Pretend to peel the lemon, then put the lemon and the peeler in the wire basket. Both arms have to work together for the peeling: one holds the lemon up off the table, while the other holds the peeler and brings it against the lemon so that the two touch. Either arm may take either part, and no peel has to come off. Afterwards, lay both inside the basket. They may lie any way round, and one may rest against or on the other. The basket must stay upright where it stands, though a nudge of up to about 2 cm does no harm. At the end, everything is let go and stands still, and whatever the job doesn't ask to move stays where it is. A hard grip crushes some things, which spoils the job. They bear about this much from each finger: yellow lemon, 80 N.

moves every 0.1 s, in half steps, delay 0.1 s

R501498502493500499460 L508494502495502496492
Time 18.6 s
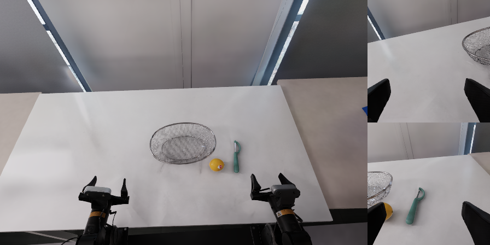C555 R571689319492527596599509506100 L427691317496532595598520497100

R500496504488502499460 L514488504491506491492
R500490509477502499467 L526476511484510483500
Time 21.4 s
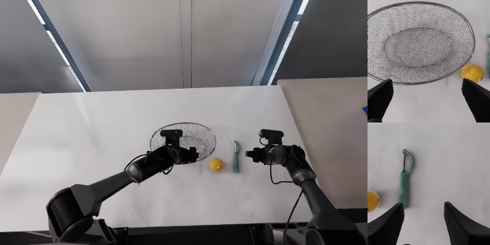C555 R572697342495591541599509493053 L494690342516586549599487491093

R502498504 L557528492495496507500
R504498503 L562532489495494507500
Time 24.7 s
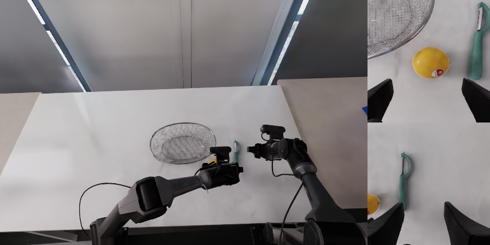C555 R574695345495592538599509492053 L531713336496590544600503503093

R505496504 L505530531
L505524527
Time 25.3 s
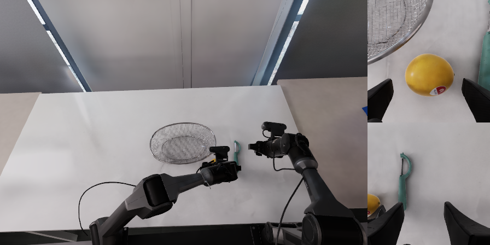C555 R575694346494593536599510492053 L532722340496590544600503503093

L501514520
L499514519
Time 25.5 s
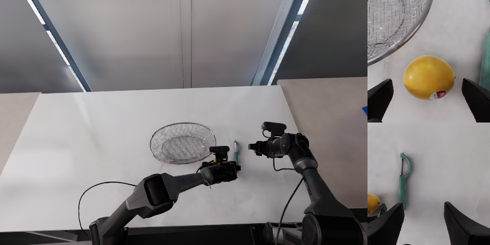C555 R575694346494593536599510492053 L532723341496590544600503503093

L500514518
L500510516
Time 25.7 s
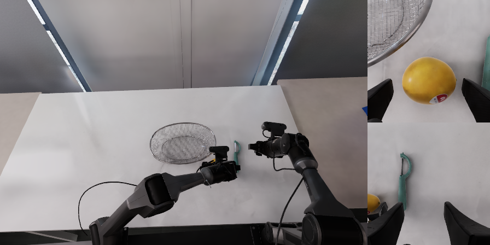C555 R575694346494593536599510492053 L532724342496590544600503503093

L499508514
L498504510
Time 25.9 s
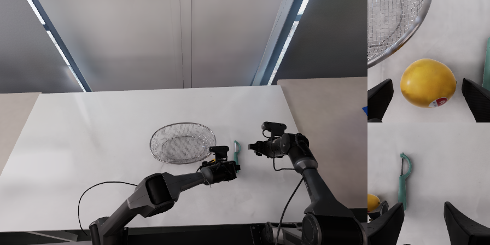C555 R575694346494593536599510492053 L532725342496590544600503503093

L498502510
L498500510
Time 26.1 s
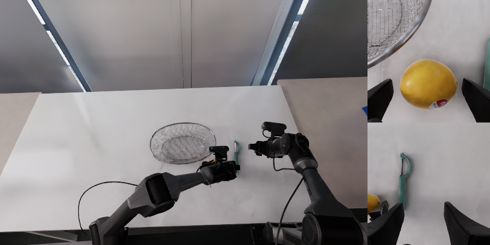C555 R575694346494593536599510492053 L532725342496590544600503503093

L498500510
L498500508
L498502505
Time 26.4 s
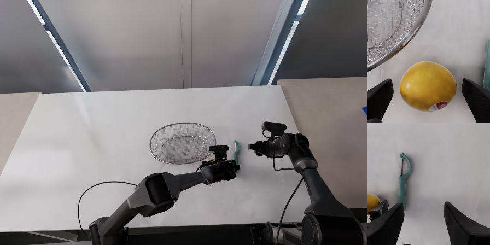C555 R575694346494593536599510492053 L532725343497590544600502503093

hold
hold
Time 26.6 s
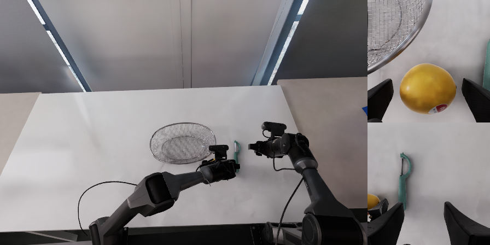C555 R575694346494593536599510492053 L532725344497589545600502502093

hold
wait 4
L499500498500498500460
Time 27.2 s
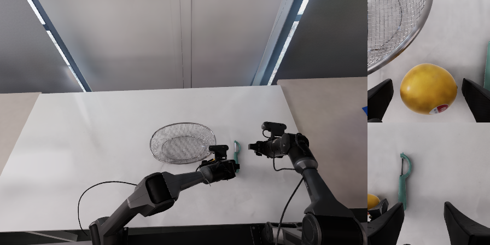C555 R575694346494593536599510492053 L532725344497589545600502502093

L500500500500498500460
L500500500500500500460
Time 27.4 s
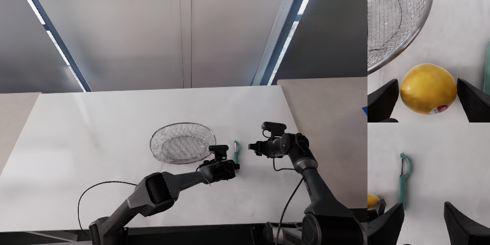C555 R575694346494593536599510492053 L532725344497589545600502502070

L499500498500500500460
L499500498500500500460
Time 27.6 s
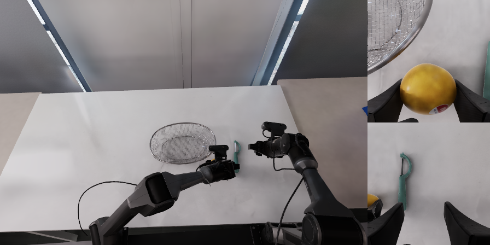C555 R575694346494593536599510492053 L532725344497589545600502502059

L499500498500500500460
L500500500500500500460
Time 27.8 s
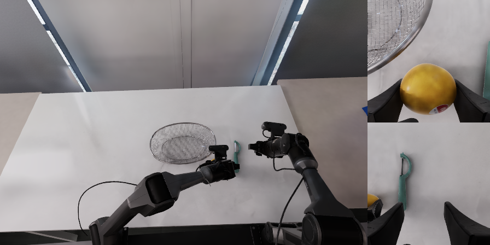C555 R575694346494593536599510492053 L532725344497589545600502502059

R505502502499500498500 L500480500
R508504502 L501462502498502496490
R511504503496500497500 L503434501495504496490
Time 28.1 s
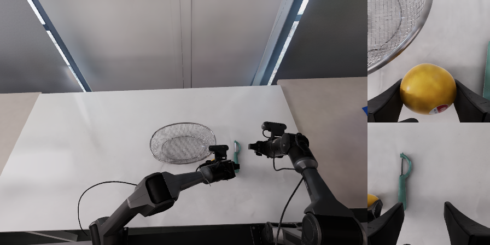C555 R575694346494593535599510491053 L532725344497590544600503502059

R512504505 L505406502493506490490
R509504504 L508406502496506488490
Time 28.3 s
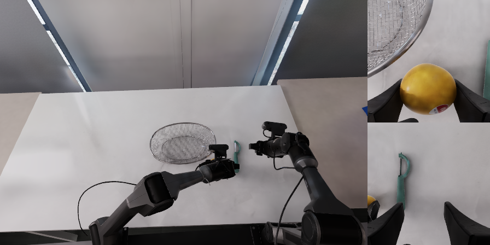C555 R575694346494594535599509491053 L531723344497590543600503500059

R506504503498500496500 L510398502496510484490
R504506503496500497500 L509396500493512483490
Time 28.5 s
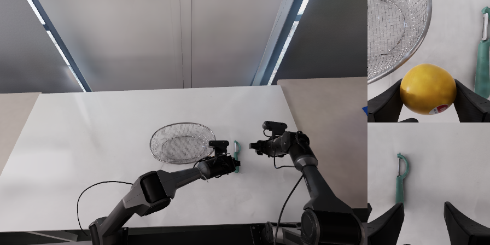C555 R576695346494594534599509491053 L531717344499591541600502498059

R502506504496502497500 L508388498490516481490
R501504502 L509410500493512483490
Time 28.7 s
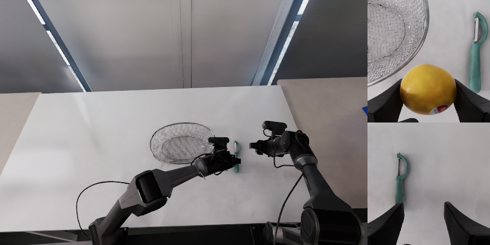C555 R576695347494594533599509491053 L531711344503592539600499495059

R494508501497500495500 L503420501491518482490
R486512503496500493500 L497426499487526480490
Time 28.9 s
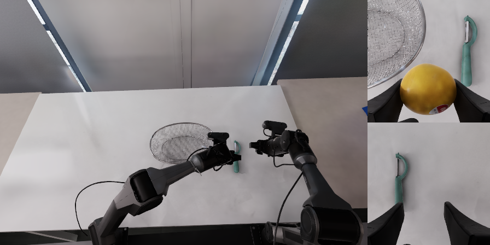C555 R576696347495594533599509490053 L531705344507593536599496491059

R480516506494500494500 L487444500481536481490
R480516509496502493500 L481462499478540480490
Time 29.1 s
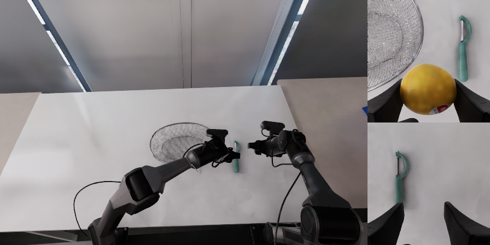C555 R575697347496595531599508490053 L530701344513594531598492484059

R476516510499500494500 L479482500478542480490
R473514510499500494500 L480490501480542479490
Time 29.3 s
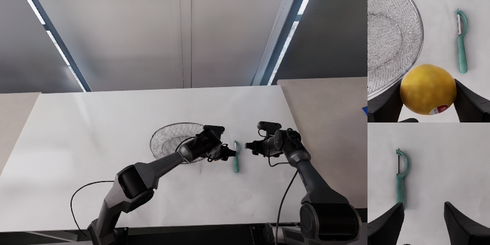C555 R573698347497596529599506489053 L527700344518596522596488475059

R469514510 L481486503483542473490
R466514509502500495500 L481482508488540468490
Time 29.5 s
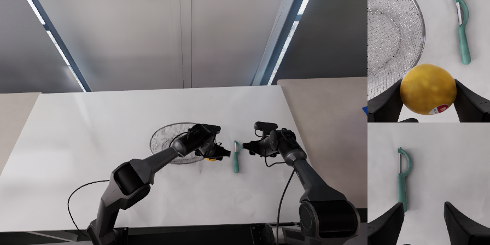C555 R571700347498596528599505489053 L524702345523596513592482465059

R464514510503500494500 L484476513491536462490
R466514509503500494500 L484472517496534459490
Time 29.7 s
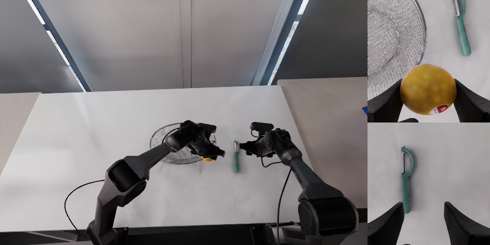C555 R568701348499596527599504489053 L521703345531595504586474457059

R470514507 L484466522502530456490
R472512503 L483462527507526453490
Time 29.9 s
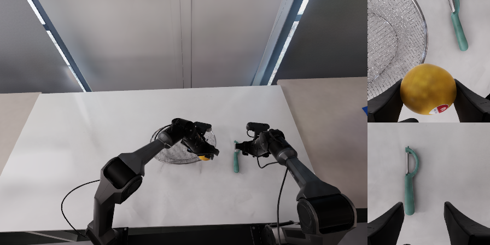C555 R565702348500596528599503489053 L518704346539592498579465450059

R474512502502500495500 L481458537513520452490
R474512502 L480456543519516451490
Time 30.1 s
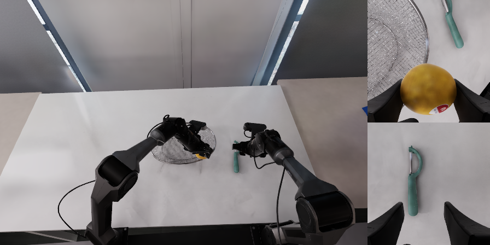C555 R562703349501596528599502489053 L515703348549587494571457445059

R476510502 L478454548523510454490
R480508501 L477454546526506459490
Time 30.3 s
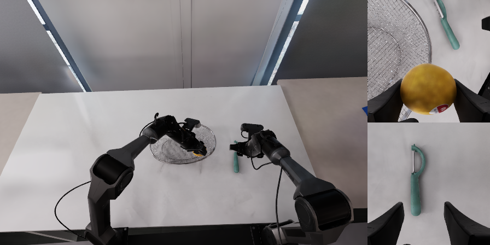C555 R560704348502596527599501489053 L512702351558581495564451440059

R486504503 L485456540523504467490
R488504504 L488458533522500473490
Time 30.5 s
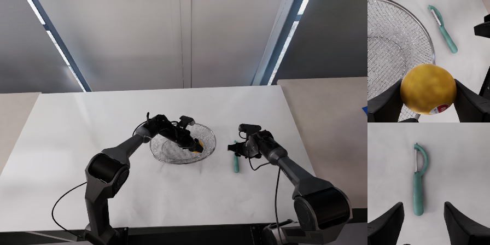C555 R559704348503596527599501488053 L509701355565576498558448437059

R490504503503496496500 L493458529517498477490
R490502503504496498500 L494460526516498480490
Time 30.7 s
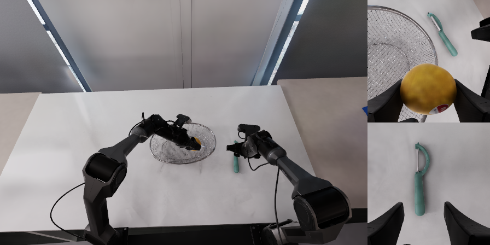C555 R558705348503596527599500488053 L508701357569572500555448434059

R493502504 L494462523515498481490
R495502503 L497464520512498484490
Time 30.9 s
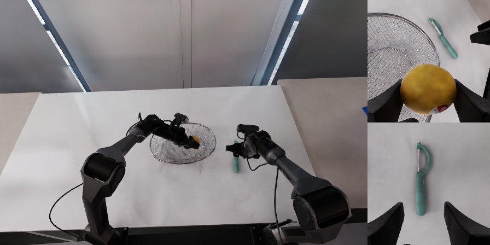C555 R557705348503596527599500489053 L506700359571570503553449433059

R494502501 L500464516510498485490
R491504500 L498464517511496487490
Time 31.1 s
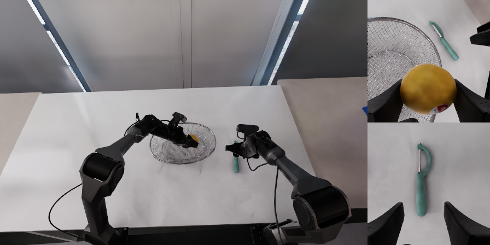C555 R557705349502596528599501489053 L505700360573568505552449432059

R491504500 L496464518511496487490
R492506502503498496500 L496464518511496487490
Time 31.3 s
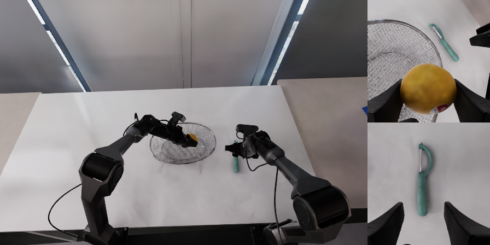C555 R556705348502596528599501489053 L505700361574567506552449431059

R494504501 L501466515510498488490
R496502502 L506466511508498489490
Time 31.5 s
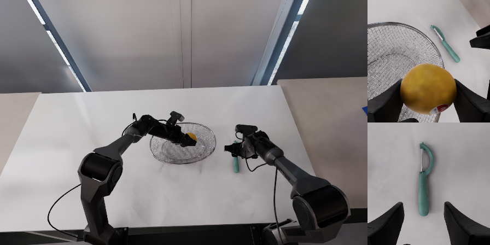C555 R556705348503596528599500489053 L504699362575566507551450430059

L508468507506498490490
L507470505504498491490
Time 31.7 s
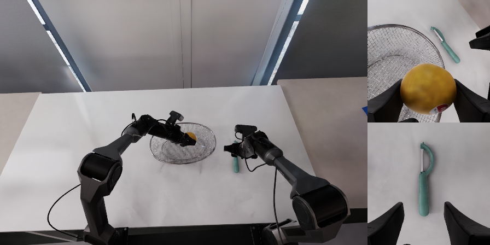C555 R556705348503596528599500489053 L503699362575566508551450430059

L507470505505498493490
L507470505505498493490
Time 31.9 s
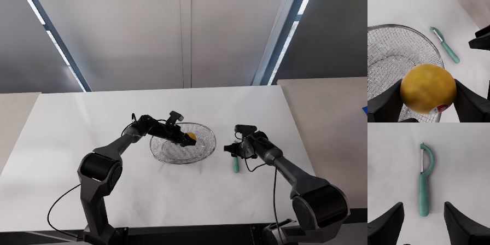C555 R556705349503596528599500490053 L504699362575565508551450430059

L506474506503498494490
L505482504
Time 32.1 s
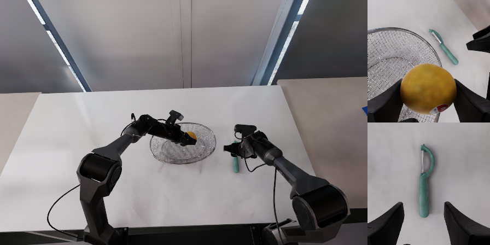C555 R555705349503596529599499490053 L504697362576564509550450430059

R501504497 L502488504
R501504497 L502492504
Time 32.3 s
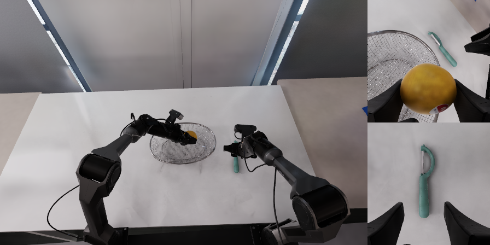C555 R555705349504596529600499490053 L504696362577563509550449430059

L501494502
L501496502
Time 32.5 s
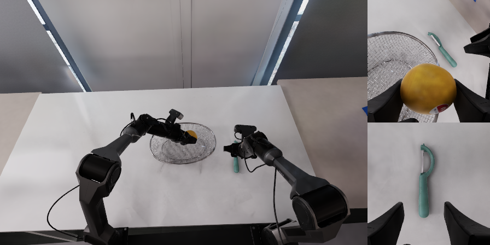C555 R556706349504596529600499490053 L504696363577563510550450430059

hold
hold
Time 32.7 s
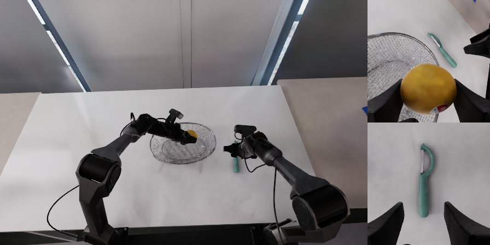C555 R556706349504596529600499490053 L504695363577563510550450430059

hold
hold
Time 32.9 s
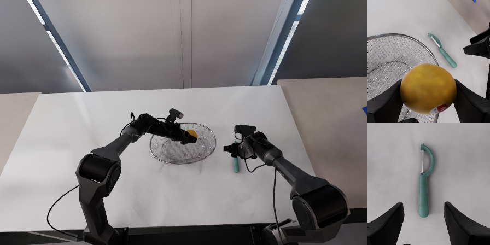C555 R556706349504596529600499490053 L504695363577563510550450429059

hold
R498522501494500501500
R494544501487500500500
R491566505485500501500
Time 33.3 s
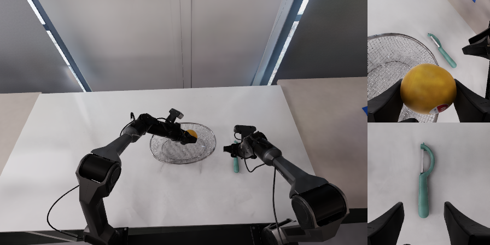C555 R556707349504596527600499490053 L504695363577563510550450429059

R490572507486500503500
R491566509488502504500
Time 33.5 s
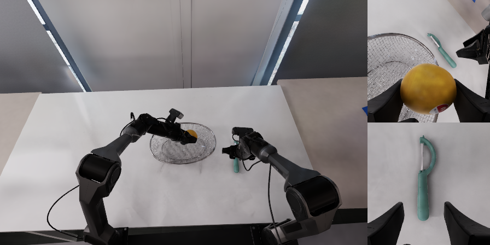C555 R555713349505597523600497491053 L504695363577563510550450429059

R495544507493502504500
R499534507
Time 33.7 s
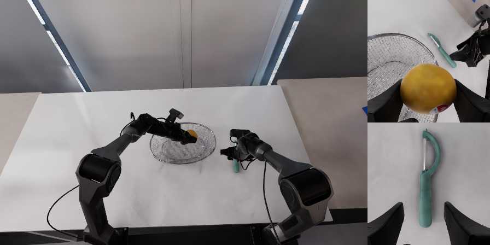C555 R554719350504598519600497491053 L504695363577563510550450429059

R501530506
R503530505
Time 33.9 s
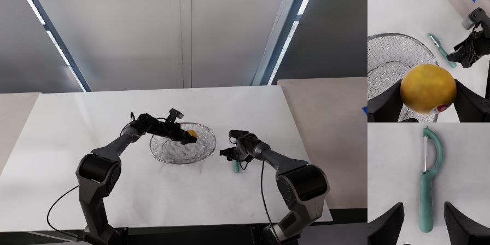C555 R554721350504598519600498491053 L504695363577563510550450429059

R502528504496502502500
R502522504
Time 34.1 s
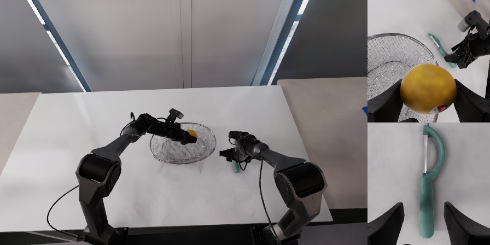C555 R554724350504598518600498491053 L504695363577563510550450429059

R501514502
R502512504
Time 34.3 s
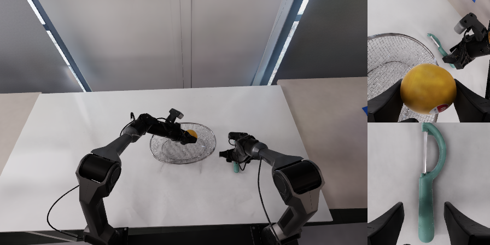C555 R554726350504598517600497491053 L504695363577563510550450429059

R502512504
R504516503
